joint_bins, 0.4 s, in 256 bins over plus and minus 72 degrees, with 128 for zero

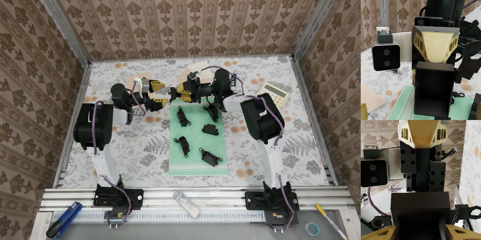R joints 25 131 80 55 -73 97, 403 59 169, -14 99 2, -5 1 -100, 31. L joints -2 114 50 70 74 -11, 401 127 171, 23 -97 3, -97 -23 8, 77. Camera -146 -2 943, 47 6 -88, 3 -100 -5

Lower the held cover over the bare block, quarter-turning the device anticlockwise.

128 109 136 41 145 74 0 129 129 128 132 129 125 210
